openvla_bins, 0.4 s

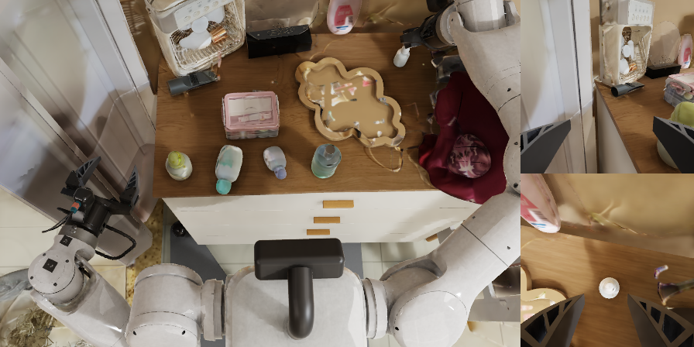R 366 -308 1106, -15 -12 98, 97 -22 12, 43. L -310 -15 1011, 26 -82 52, 96 25 -8, 90. Camera 1083, 1 -30 -96

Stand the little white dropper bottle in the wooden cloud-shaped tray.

128 127 133 125 128 128 121 127 131 127 128 128 128 255
